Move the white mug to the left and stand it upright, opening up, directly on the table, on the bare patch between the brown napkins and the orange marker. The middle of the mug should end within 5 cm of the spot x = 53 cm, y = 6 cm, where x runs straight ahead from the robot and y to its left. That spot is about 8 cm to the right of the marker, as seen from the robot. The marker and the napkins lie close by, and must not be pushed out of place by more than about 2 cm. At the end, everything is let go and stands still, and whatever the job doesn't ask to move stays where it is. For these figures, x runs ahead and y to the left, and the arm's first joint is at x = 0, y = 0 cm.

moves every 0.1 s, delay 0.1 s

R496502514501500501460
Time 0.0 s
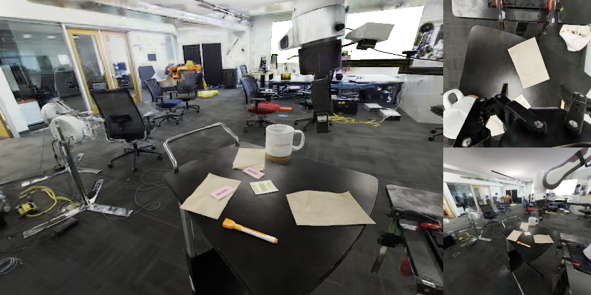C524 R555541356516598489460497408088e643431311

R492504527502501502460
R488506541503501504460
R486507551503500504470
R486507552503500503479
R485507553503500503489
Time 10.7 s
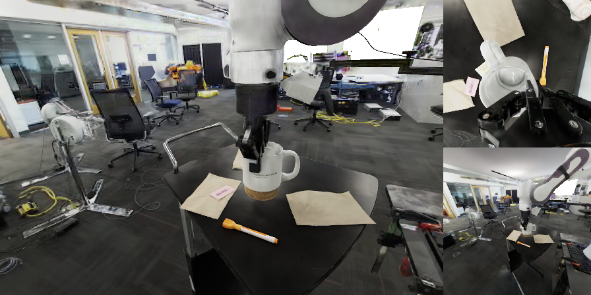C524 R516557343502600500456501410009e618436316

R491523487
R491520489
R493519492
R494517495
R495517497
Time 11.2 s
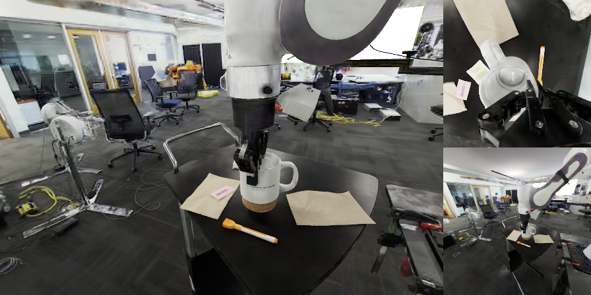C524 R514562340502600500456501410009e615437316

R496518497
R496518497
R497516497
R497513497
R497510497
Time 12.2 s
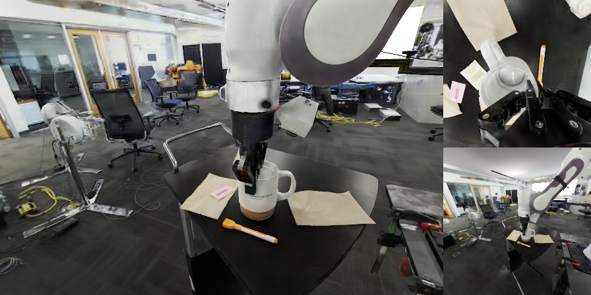C524 R513566339500600500456500410009e613438316

R500502500
hold
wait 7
R500502500500500500536
R500501500500500500536
R500501500500500500535
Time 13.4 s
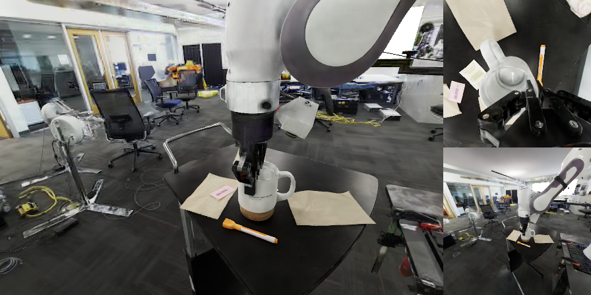C524 R513567339500600500456500410019e613438316

R501499500500500499526
R501487500500500499516
R500475500500500499507
R500456500
R502440499
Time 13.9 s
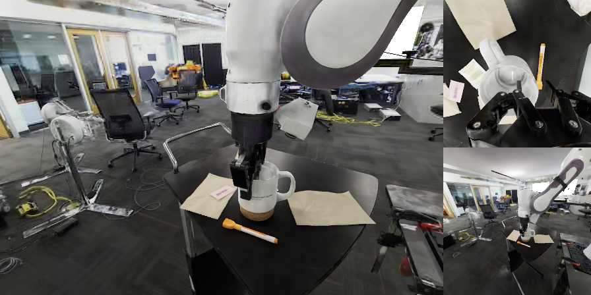C524 R512565339499600501456500410045e614437316

R504433499
R506432498
R507451497
R507469496
R507485496
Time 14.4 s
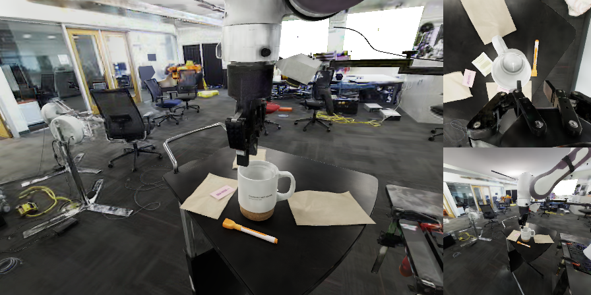C524 R512546340498600502456501410045e621435314

R506492496498500497500
R506494496498500497500
R505494496498500497500
R503493497
R501494497
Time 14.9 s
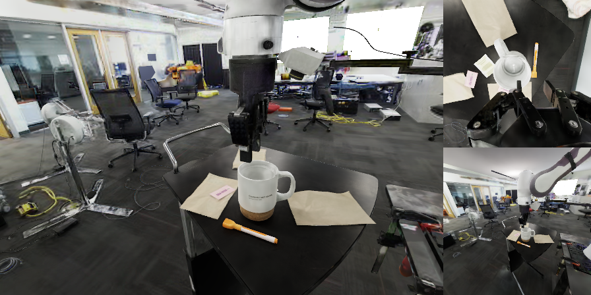C524 R513545340501600501456501410045e622434314

R500495498
R501498498
hold
hold
hold
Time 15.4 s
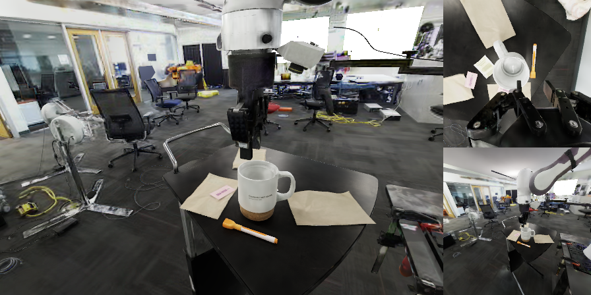C524 R513544339501600500456500410045e622434314

hold
hold
hold
hold
hold
hold
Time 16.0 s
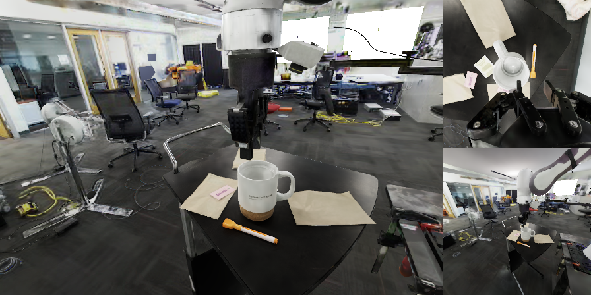C524 R513544339501600500456500410045e622434314

hold
hold
hold
hold
hold
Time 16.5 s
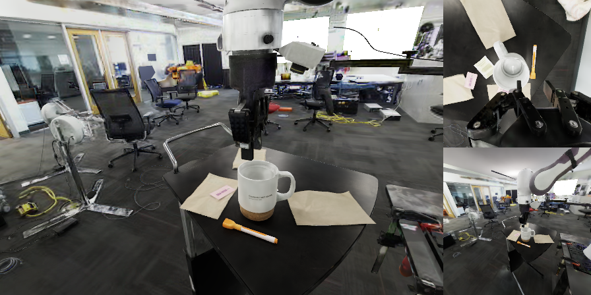C524 R514544339501600500456500410045e623434314

done
